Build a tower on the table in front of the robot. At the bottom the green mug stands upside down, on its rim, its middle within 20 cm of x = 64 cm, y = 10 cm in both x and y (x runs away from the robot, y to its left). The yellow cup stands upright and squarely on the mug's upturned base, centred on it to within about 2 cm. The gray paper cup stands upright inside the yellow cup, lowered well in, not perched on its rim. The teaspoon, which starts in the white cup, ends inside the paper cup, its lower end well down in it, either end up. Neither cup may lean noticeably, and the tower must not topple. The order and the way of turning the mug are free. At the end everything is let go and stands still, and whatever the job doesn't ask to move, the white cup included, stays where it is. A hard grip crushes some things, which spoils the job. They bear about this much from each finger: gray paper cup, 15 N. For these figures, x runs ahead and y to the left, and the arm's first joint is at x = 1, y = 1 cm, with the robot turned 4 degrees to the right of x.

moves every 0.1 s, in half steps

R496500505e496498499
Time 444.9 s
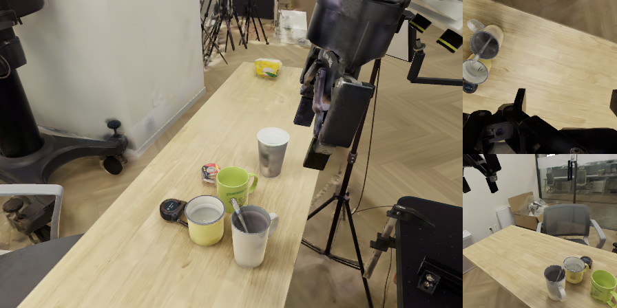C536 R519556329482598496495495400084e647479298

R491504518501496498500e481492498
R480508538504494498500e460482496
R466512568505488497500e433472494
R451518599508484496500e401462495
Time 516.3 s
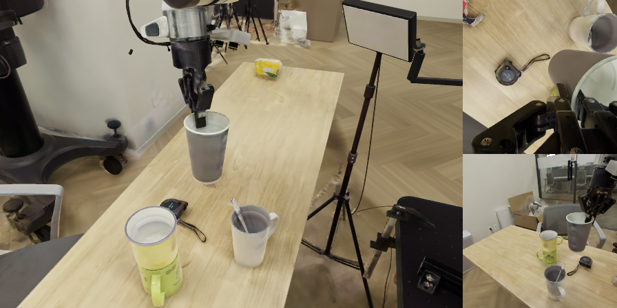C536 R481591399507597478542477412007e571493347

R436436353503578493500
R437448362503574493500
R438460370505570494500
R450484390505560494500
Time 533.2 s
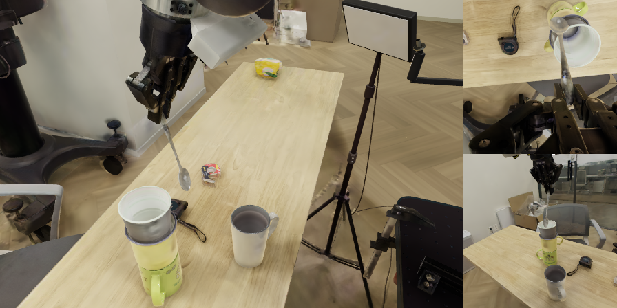C536 R468564364474596511455498411012e593473314

R399490460510480513490
R424532477507486508490
R444562490505490504490
R463584501504494501490
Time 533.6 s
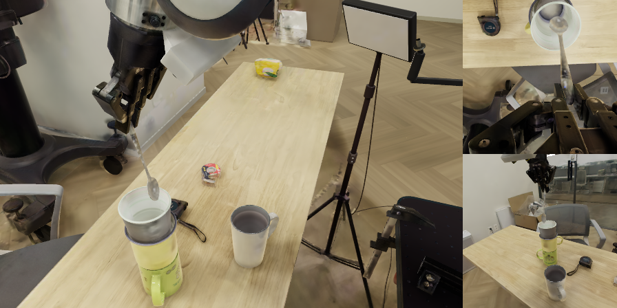C536 R458567359468594511461498408012e588474316

R477596507
R486600504
R493602502
R496598502
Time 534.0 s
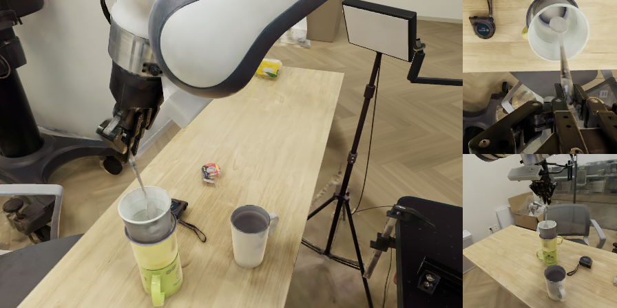C536 R456581359467594511463498407012e582477320

R497594503
R499586504
R499580504
R499566504
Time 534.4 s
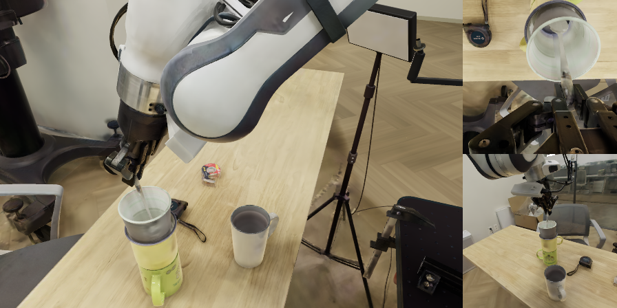C536 R456593359467594511463498407012e577480323

R497554503
R497538500
R497526500
R499516502
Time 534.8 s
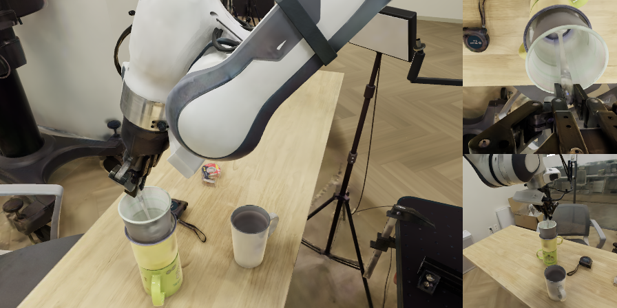C536 R456598359467594511463498407012e574481324

R499510502
R499508502504502498520
R500506500504502498520
R500506500504502498519
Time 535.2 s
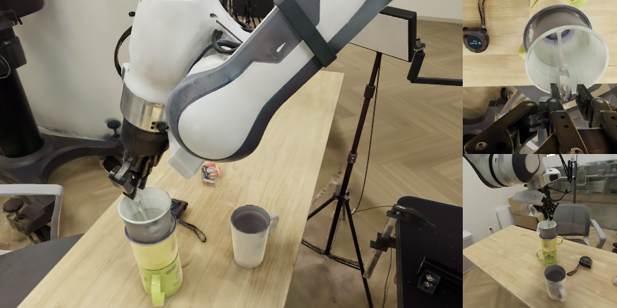C536 R456599359467594511463498407024e574481324

R499506502504500498511
R499506502
R499506502
R499504502
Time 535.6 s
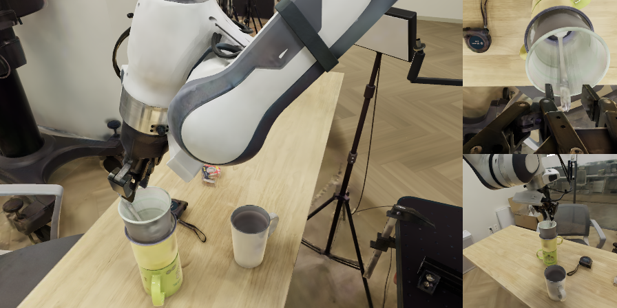C536 R456599359468594512463500407032e574481324

hold
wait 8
R499488502
R500478500
R500446500
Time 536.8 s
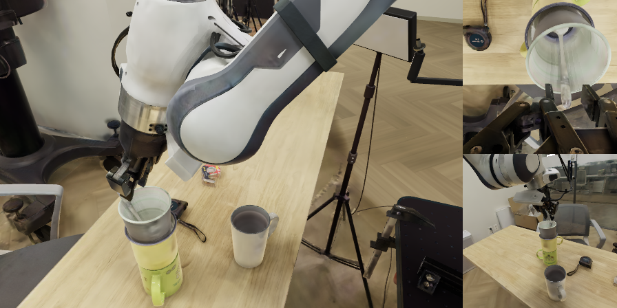C536 R455598360467594513463500407032e574481324

R504414498
R511384496500500497540
R516366490498500496540
R520380488497498495540
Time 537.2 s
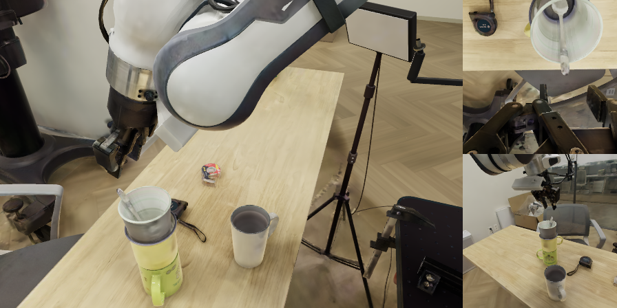C536 R453584361466593515461501408047e578479321

R521404486495498493540
R521446486494498495533
R520476488494498495524
R518496487494496495516
